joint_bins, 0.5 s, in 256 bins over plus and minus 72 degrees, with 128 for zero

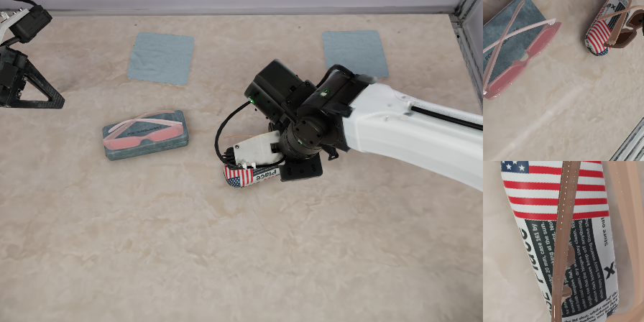R joints 47 115 89 -50 7 -53, 316 -100 85, 25 8 -96, 96 14 26, 3. L joints -8 100 97 -76 39 12, 336 243 236, 4 -64 -76, -42 -71 57, 5. Camera 1 -11 701, 45 -2 -89, -2 -100 1

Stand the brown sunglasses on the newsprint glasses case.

128 128 128 128 128 129 0 128 128 128 128 128 128 11
